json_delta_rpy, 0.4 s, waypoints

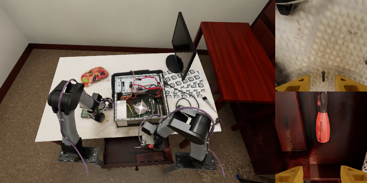R 104 -124 38, -2 -2 -100, 100 10 -2, 38. L 253 272 18, 5 -3 -100, -44 -90 0, 22. Camera -110 -12 1003, 52 3 -85, 5 -100 0

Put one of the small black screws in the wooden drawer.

{"right": {"position": {"x": 0.3, "y": 0.8, "z": 11.3}, "rotation": {"roll": 0.9, "pitch": -0.5, "yaw": -0.1}, "grip": 0.42}, "left": {"position": {"x": -2.6, "y": 0.0, "z": -4.2}, "rotation": {"roll": 0.2, "pitch": 0.0, "yaw": -0.1}}}
